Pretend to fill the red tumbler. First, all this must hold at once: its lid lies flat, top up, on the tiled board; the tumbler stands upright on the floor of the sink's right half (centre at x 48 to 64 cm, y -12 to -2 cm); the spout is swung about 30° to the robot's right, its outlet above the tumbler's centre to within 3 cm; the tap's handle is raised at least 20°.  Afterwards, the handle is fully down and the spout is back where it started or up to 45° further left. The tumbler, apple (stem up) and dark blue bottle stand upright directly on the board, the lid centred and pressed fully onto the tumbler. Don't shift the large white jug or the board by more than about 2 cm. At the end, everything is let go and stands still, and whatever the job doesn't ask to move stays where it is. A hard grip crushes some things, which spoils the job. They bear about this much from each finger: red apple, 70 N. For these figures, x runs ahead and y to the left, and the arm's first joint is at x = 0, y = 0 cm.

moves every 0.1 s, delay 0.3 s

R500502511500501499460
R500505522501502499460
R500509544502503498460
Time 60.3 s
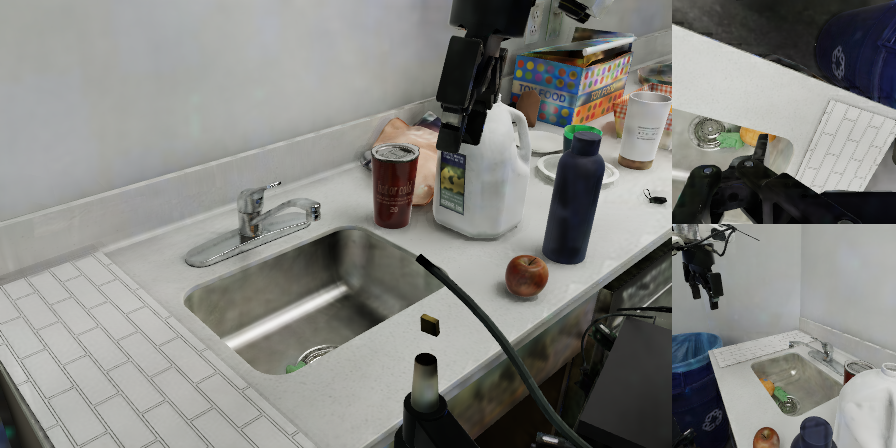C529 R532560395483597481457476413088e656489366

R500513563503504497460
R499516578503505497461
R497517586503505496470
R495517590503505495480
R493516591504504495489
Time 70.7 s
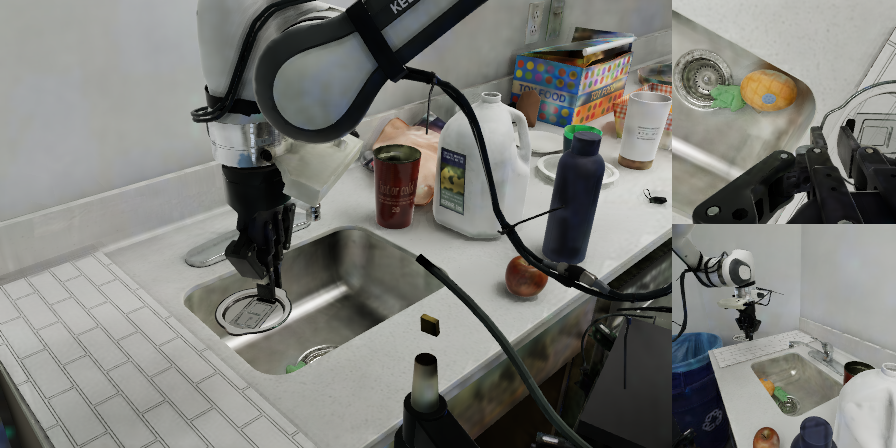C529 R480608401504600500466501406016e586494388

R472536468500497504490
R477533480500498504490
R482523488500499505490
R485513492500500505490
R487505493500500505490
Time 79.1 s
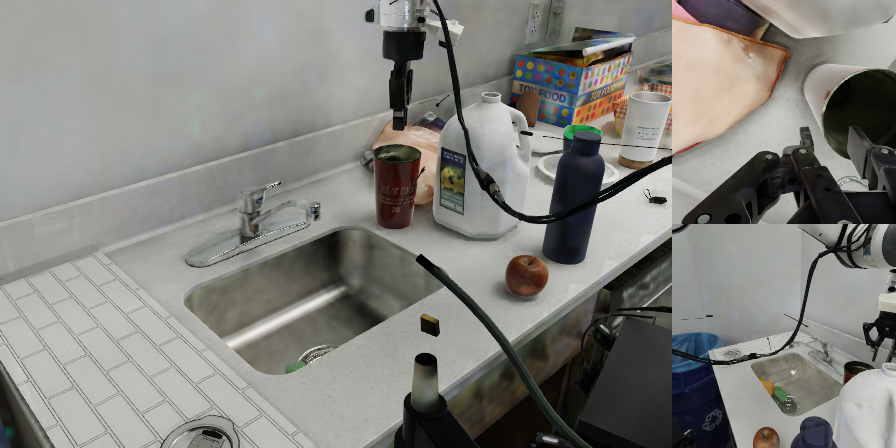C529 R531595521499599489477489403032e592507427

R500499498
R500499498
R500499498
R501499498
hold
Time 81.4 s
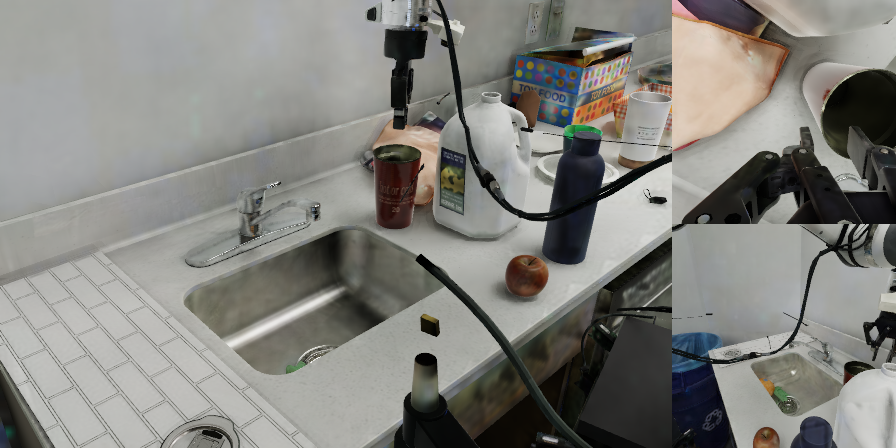C529 R531596521498599489478488403032e593506427

R498526499
R498525500
R497518501
R496512503
R495507504
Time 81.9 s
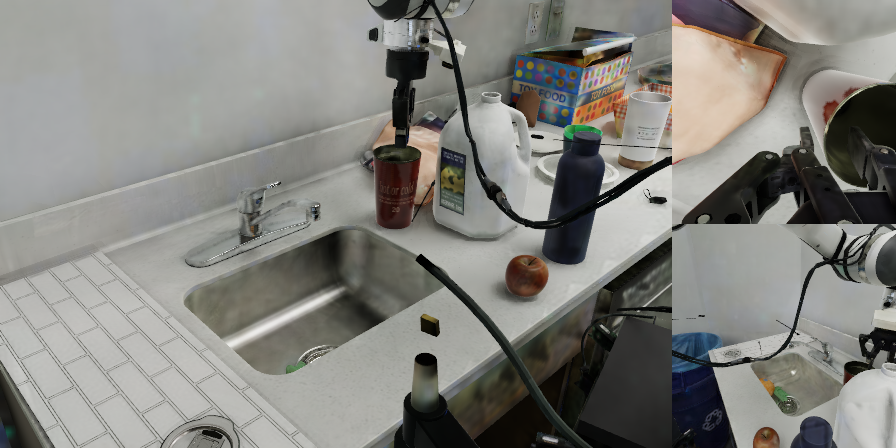C529 R532604519498599489478488403032e592506426

R495505505
R495505505
R495505505
R495505504
R496504503
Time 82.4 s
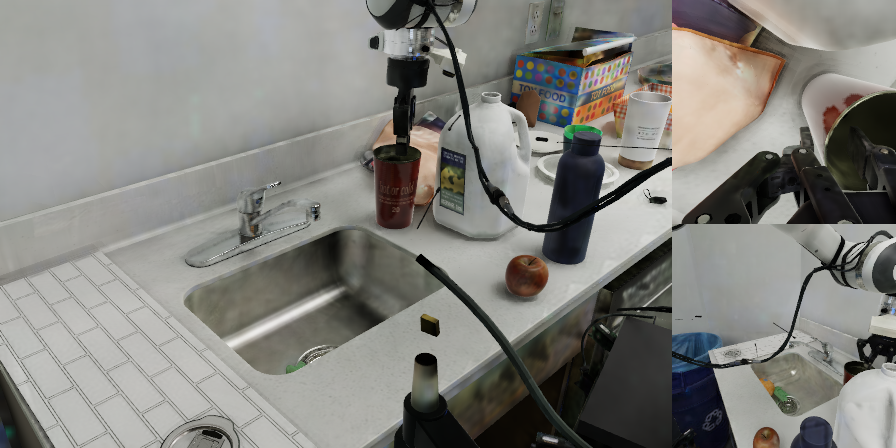C529 R532607518498599489478489403032e592506426

R497503503
R498501503
R499499503
R499498503
R500498503
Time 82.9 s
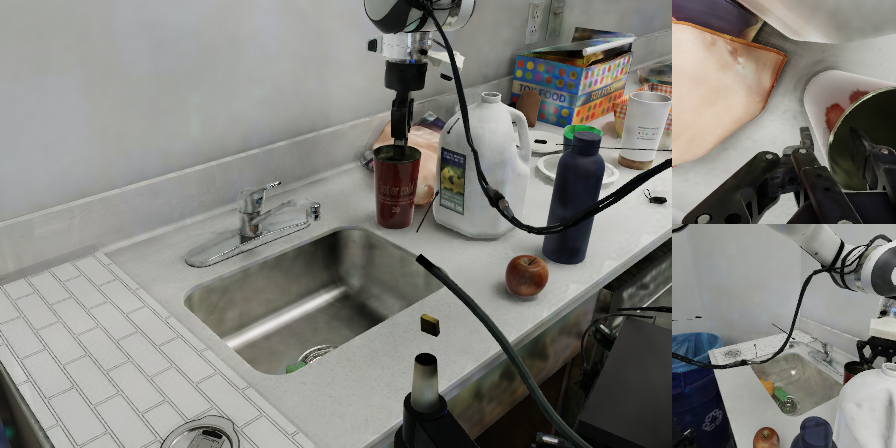C529 R531608518498599489478489403032e592507427

R500499502
hold
hold
hold
hold
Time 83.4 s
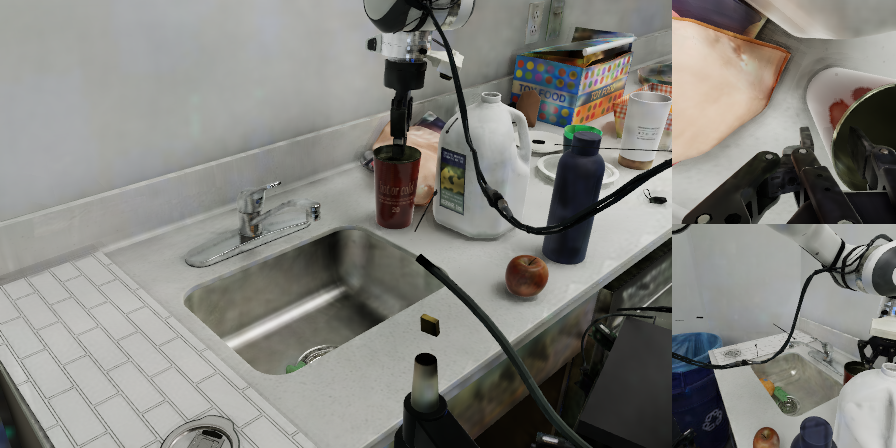C529 R531608519497599490478490403032e592507427

hold
hold
R501499499499500499469
R501499499499500499469
R501499500499500500471
R500500500500501500481
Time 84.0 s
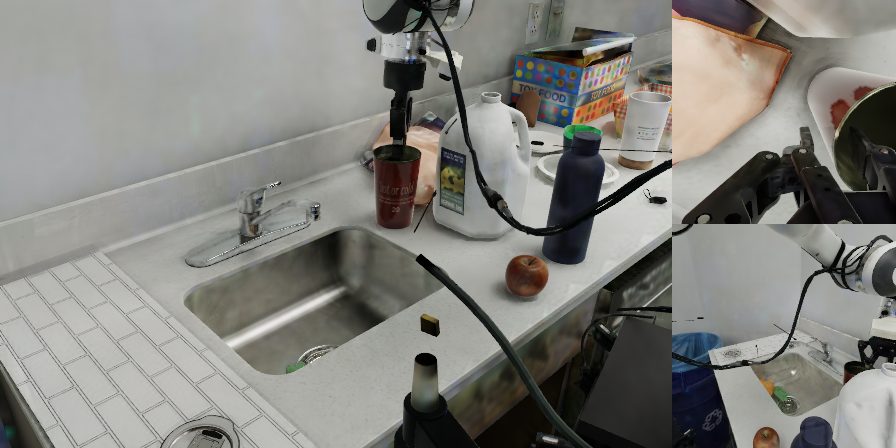C529 R531608519497599490478489403030e591507427

R500501500500501500490
hold
hold
hold
hold
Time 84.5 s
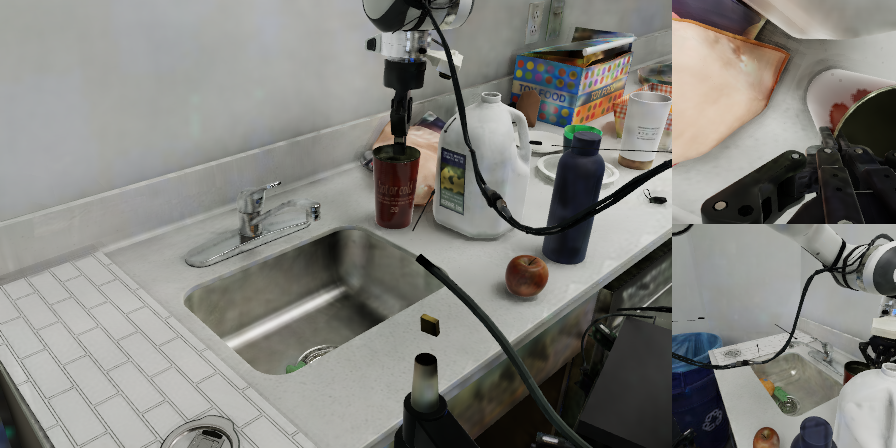C529 R531608519498599489478489403004e591508427

hold
hold
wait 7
R500489500
R500478500
R496459490500502500497
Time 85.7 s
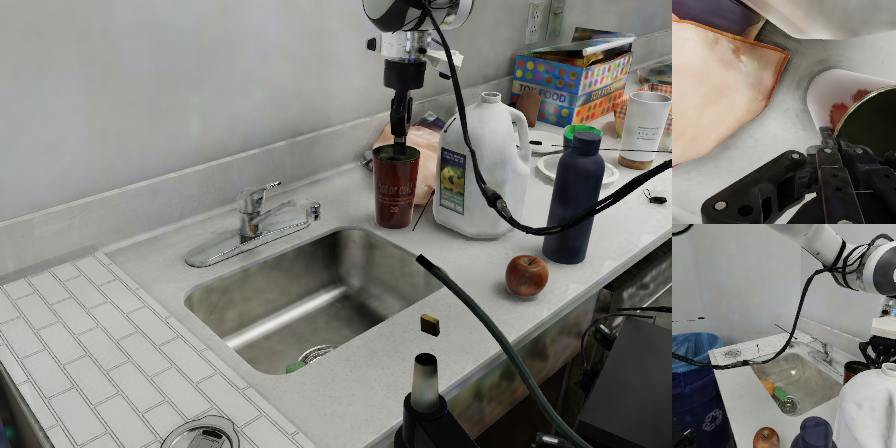C529 R531608519498599489478489403004e591507427

R492440480500505500497
R483443456500512500497
R477453435501517500497
R474471418501521500497
R476487409500522500497
R483508418501520500497
R489523430502517501497
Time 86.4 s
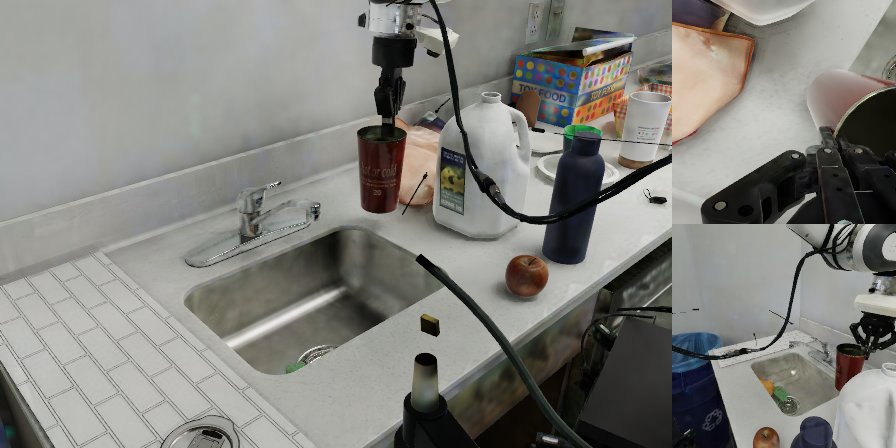C529 R523596510496599489465488407004e592503421

R499537453502512501497
R505546471502507501497
R509549485501504501497
R507550493501502502497
R503549497
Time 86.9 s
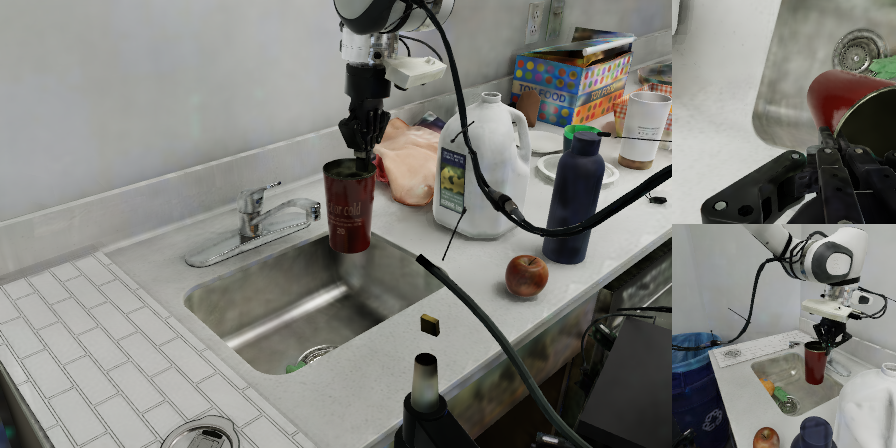C529 R513604485496599490445489417004e592497411

R500548498
R499539498501499503497
R498531498501498503497
R498523499501497503497
R498518499501497503497
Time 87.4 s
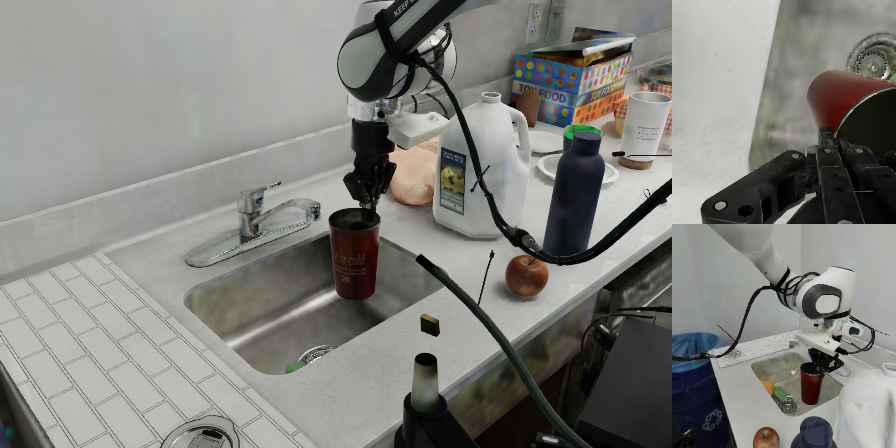C529 R515626483496599490441490420004e588500413

R498516500501497503497
R498515499500497503497
R499512499500496504497
R498509500500496504497
R498506500500496504497
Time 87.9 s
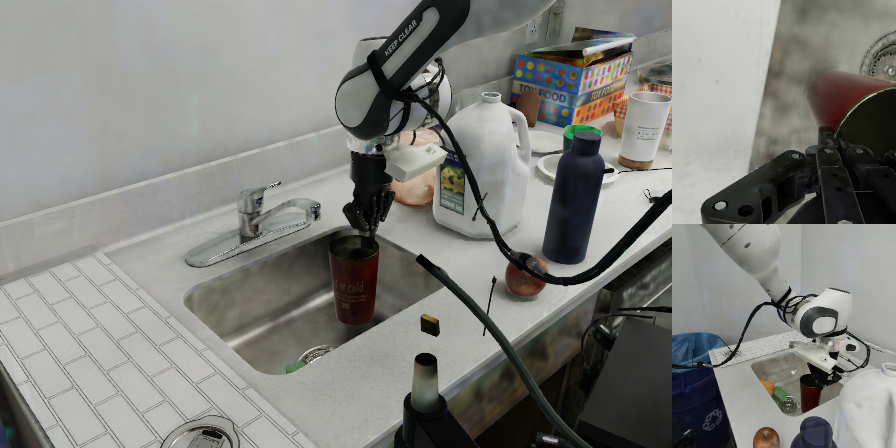C529 R515638483497600491440491420004e583505416

R498505500500497503497
R497503500501497503497
R497502500501497503497
R496501500501497503497
R496499500500497503497
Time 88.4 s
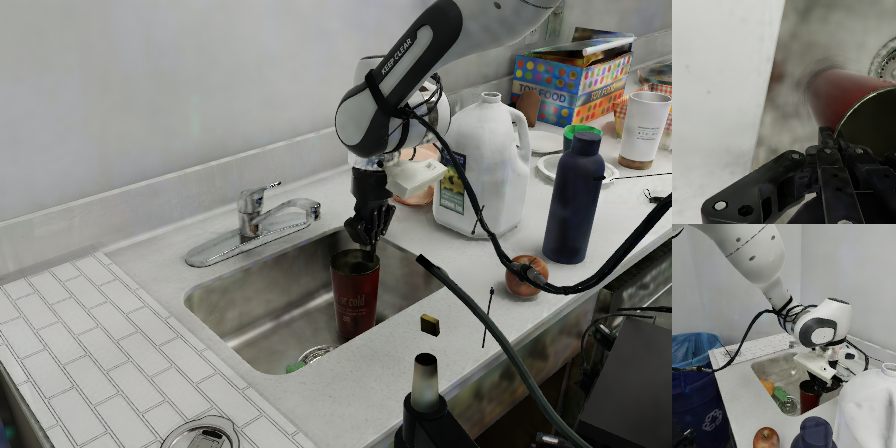C529 R516645482497599490441490420004e581508418

R497500500500497503497
R497502500500497503497
R497502500500497503497
R497502500500497503497
R497502500500496503497
R497502500500496503497
R498502500500497502497
hold
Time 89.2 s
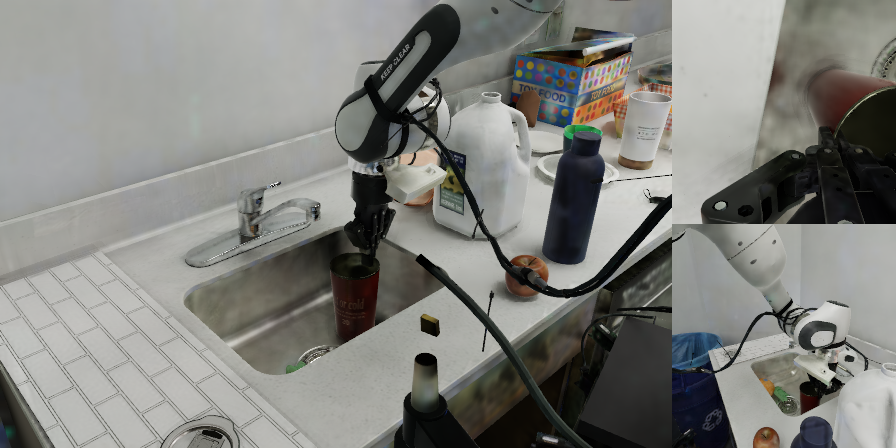C529 R515646483496599491441490420004e581509419

hold
R500501498
R501501498
R501501498
R501501498
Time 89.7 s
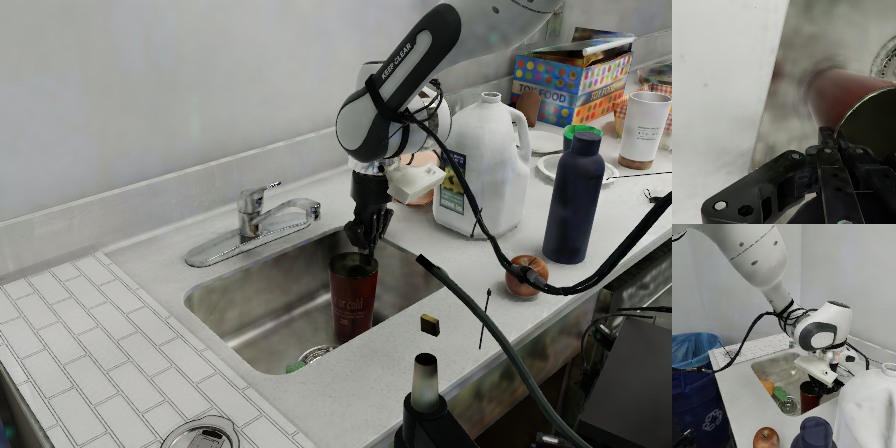C529 R514646483494599491443489418004e581509420

R501501498
R501501498
R501501498500500500516
R501501498500500500516
R501501498500500500515
R501498501501500500506
R501494503
R500493503
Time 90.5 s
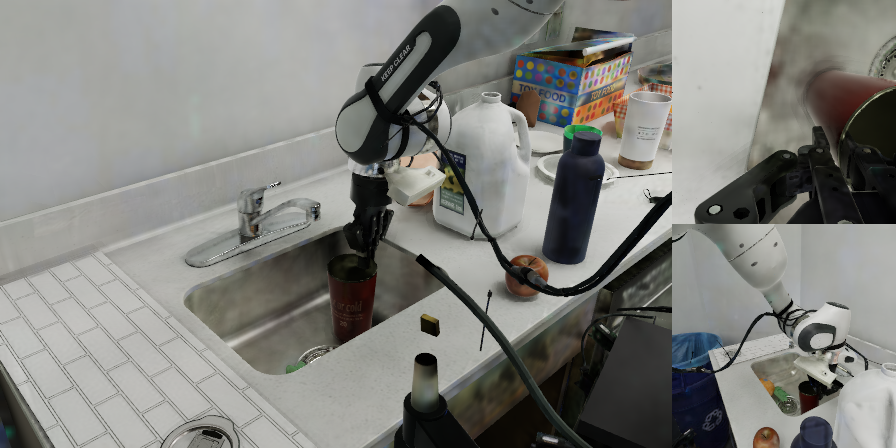C529 R514647482494599490444489418016e581509420

R501493502
R501493501
R501494501
R502495500
R502497499
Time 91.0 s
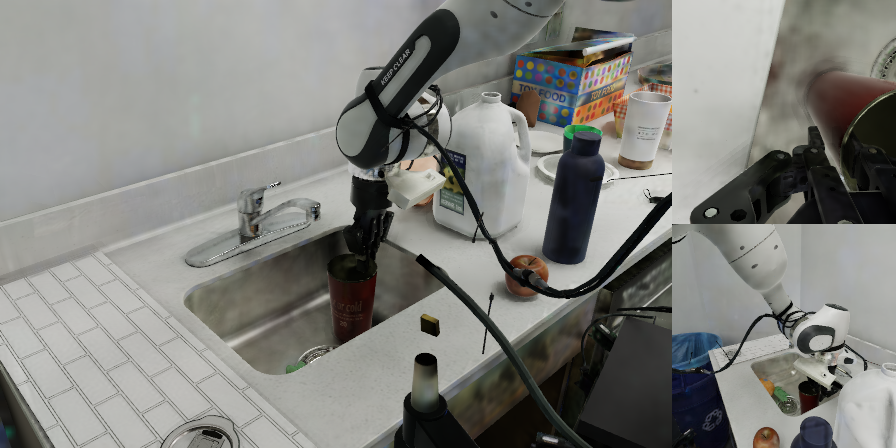C529 R514648482494599491444489418019e581510420

R503499498
R503500497
R503490498
R503478500
R503455501
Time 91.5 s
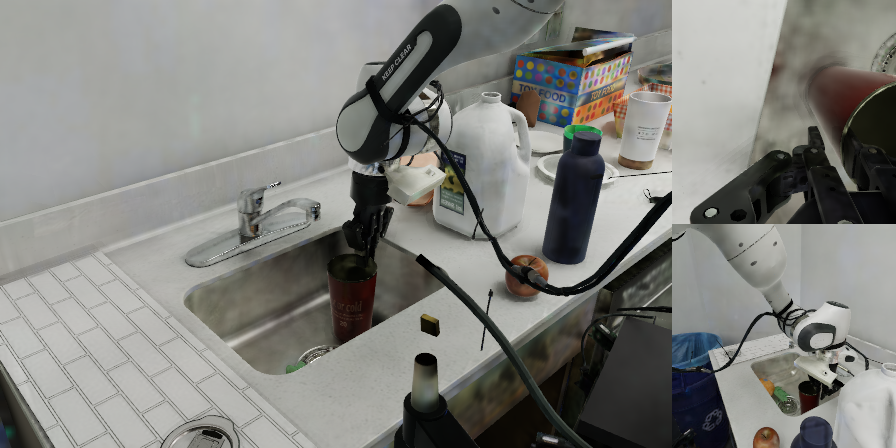C529 R514646483493599492443489418019e581509419

R503436501
R502420499
R501411496
R498409493
R496410491501503499500
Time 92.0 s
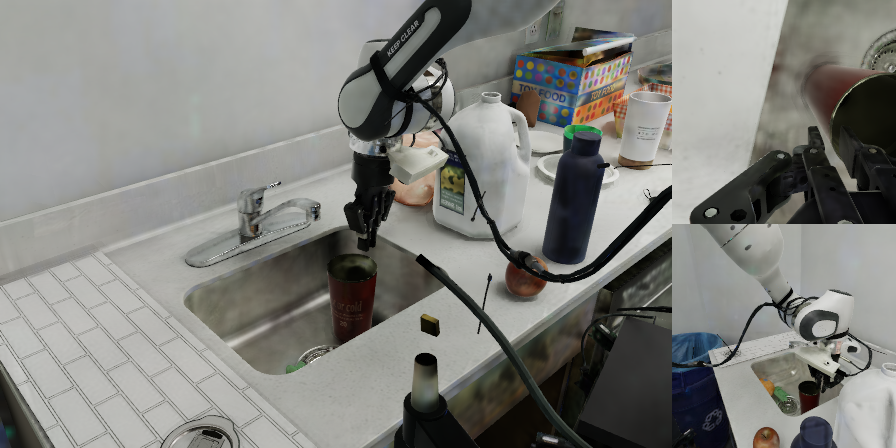C529 R515635484493599491444488418019e585504416

R483420481503506498500
R471431472504508498500
R455455459507511498500
R443475450508514498500
R440492447509515498500
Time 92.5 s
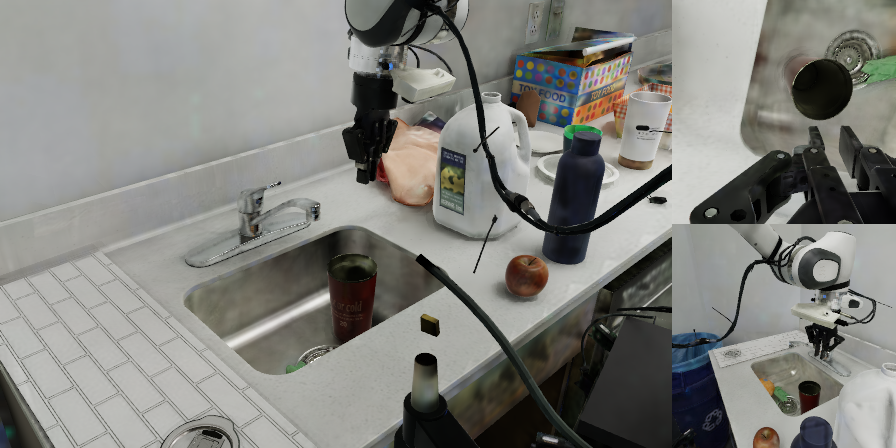C529 R513602479492599491443488418019e596493406

R439501449509515498500
R446506460508512499500
R452510469507510500500
R461513482505507500500
R468515490504506500500
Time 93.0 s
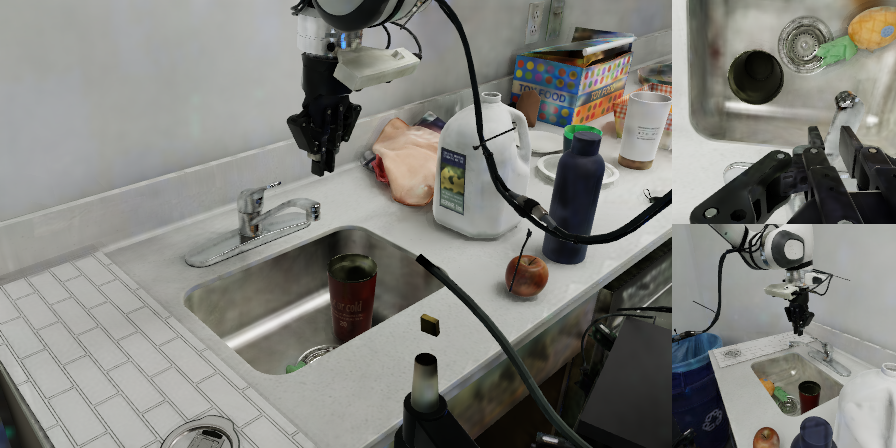C529 R495592458494600500433496426019e596490398

R476512499503504501500
R481508505503503501500
R484505507502503501500
R485503507502502501500
R485503507502502501500
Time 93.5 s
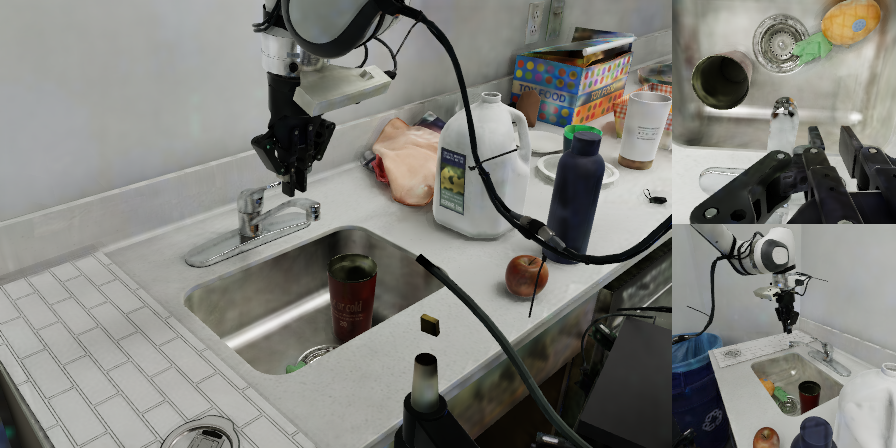C529 R486595448495600504429499430019e592492396

R485504507502502501500
R487504506
R490504504
R494503503
R498501502
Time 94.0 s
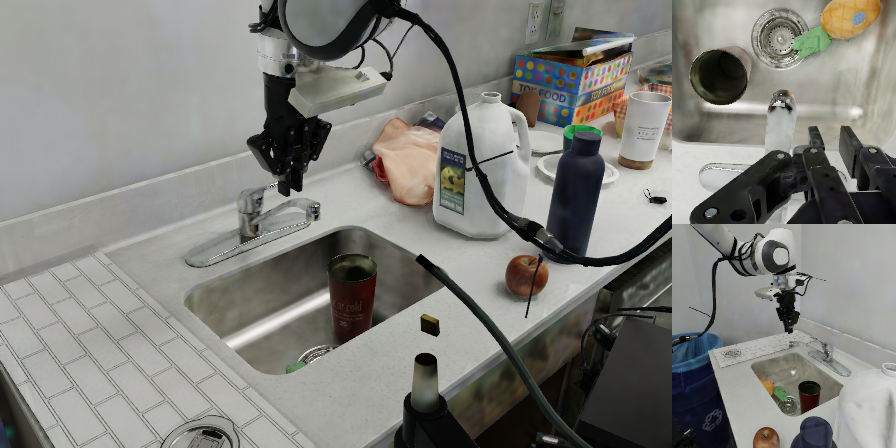C529 R484595449494600506428500431019e591492396

R501499501
R502498500
R503498499
R503498499
R503498498
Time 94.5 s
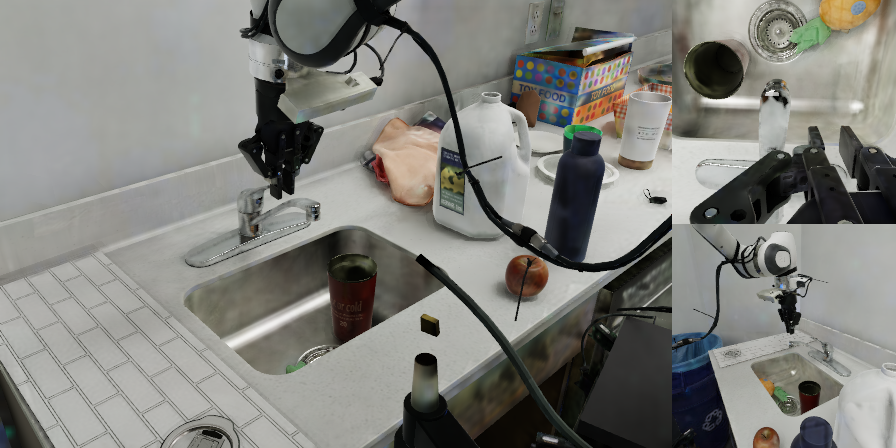C529 R482596451494600506427500432019e589494397

R503498498
R503498498
R503498499
R503498499
R503499499
R503500499
R503501499
R504501499
R503501499
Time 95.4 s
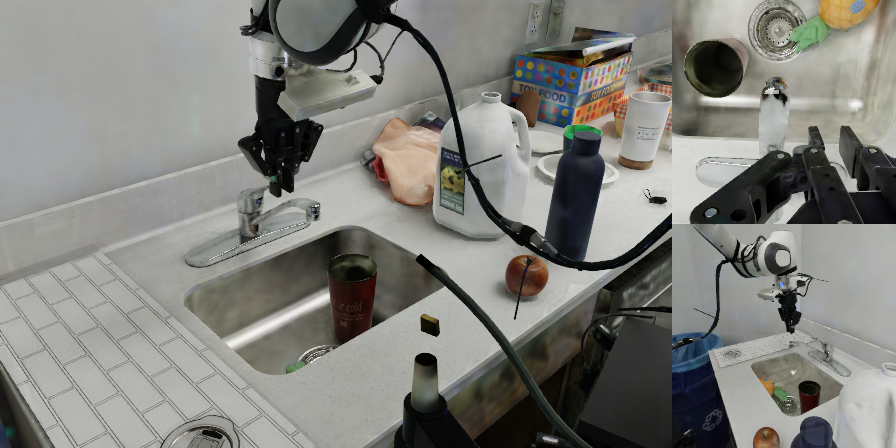C529 R481595451494600506427500432019e589494397

R503500499
hold
hold
hold
hold
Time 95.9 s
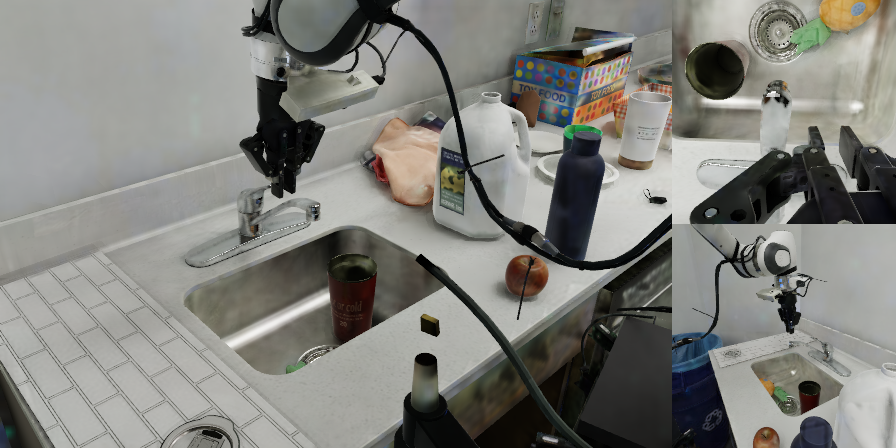C529 R482596450494600506427500432019e589493397

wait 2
R499510500
R499519500
R499529501
R497536503
R504531510502498502500
R511523517503497504500
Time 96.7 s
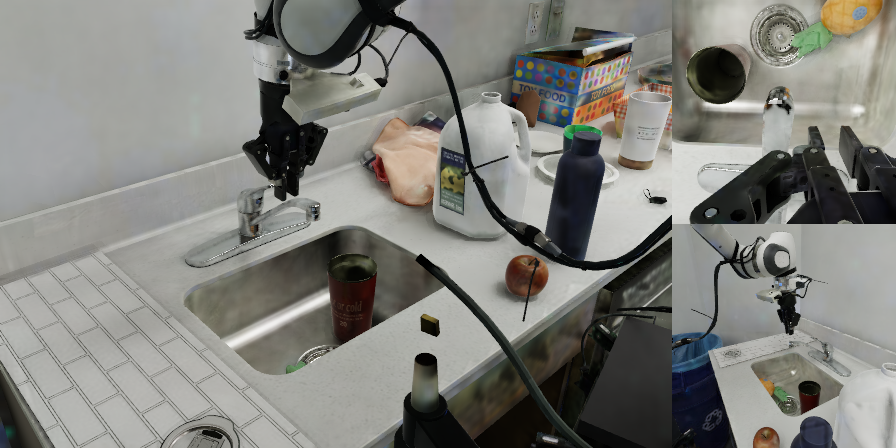C529 R484597450495600506427500432019e589493397

R519513524505495506500
R526506527506493508500
R531500529508492509500
R534497529509491510500
R533496529509491510500
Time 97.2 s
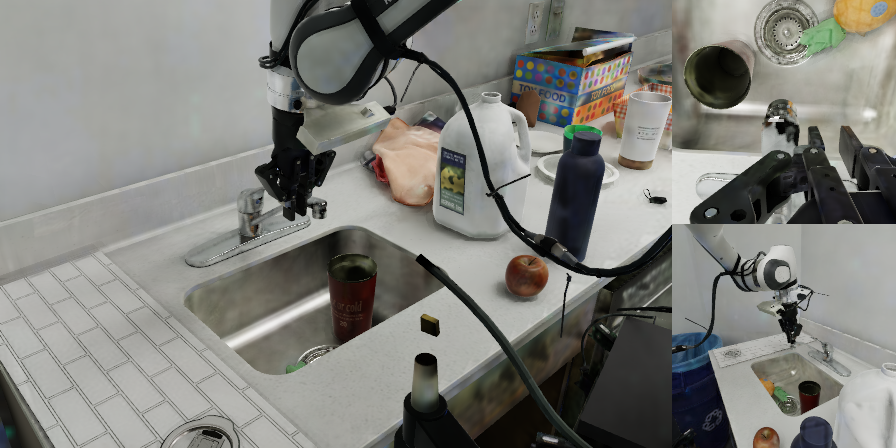C529 R486606453491599509429500430019e590493398

R531496530509491510500
R526497527507492509500
R521497523506494507500
R513498515504496505500
R507498508502498503500
